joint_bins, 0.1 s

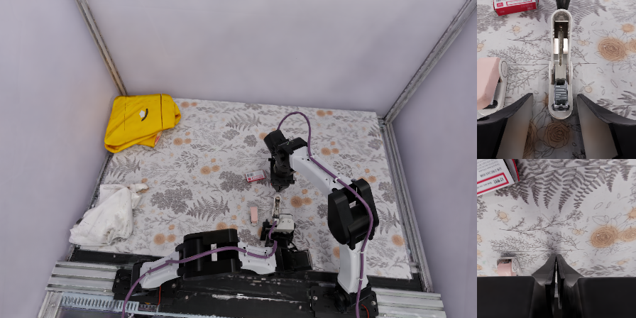R joints 30 119 95 -58 4 28, 342 -96 67, 16 1 -99, 4 -100 0, 3. L joints -79 131 76 -11 -72 -65, 233 -92 18, 97 5 -24, 5 -100 -1, 52. Camera -106 25 987, 52 3 -86, 8 -100 2

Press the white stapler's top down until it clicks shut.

128 128 128 128 128 128 10 128 128 128 128 128 128 148
